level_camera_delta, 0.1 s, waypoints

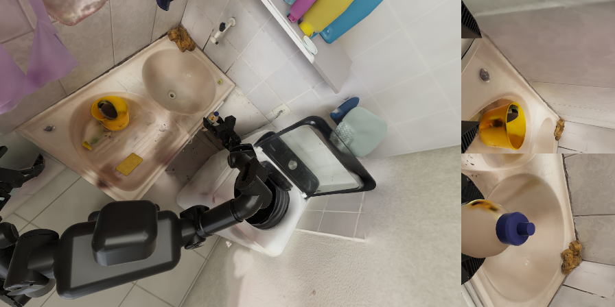R 350 895 438, -42 53 74, 87 -2 50, 51. L -341 944 186, 17 25 95, 98 -4 -17, 94. Camera 1044, 46 85 24, 88 -48 0

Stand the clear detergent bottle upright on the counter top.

R459505506501493502460
